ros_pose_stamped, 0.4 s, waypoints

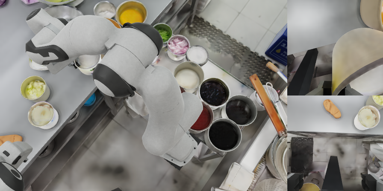R -326 -233 357, 0 1 -100, -4 100 1, 78. L -491 209 228, 49 -3 -87, 23 97 9, 6. Camera 31 27 1306, -18 23 -96, 78 62 0
right_pose: {position: {x: -0.3259, y: -0.2328, z: 0.3569}, orientation: {x: -0.021, y: 1.000, z: 0.007, w: 0.002}}
right_gripper: {position: 0.0780}
left_pose: {position: {x: -0.4909, y: 0.2090, z: 0.2284}, orientation: {x: 0.124, y: 0.959, z: 0.017, w: 0.254}}
left_gripper: {position: 0.0056}

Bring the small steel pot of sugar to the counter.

left_pose: {position: {x: -0.5264, y: 0.1764, z: 0.1340}, orientation: {x: 0.096, y: 0.960, z: 0.016, w: 0.261}}
left_gripper: {position: 0.0000}
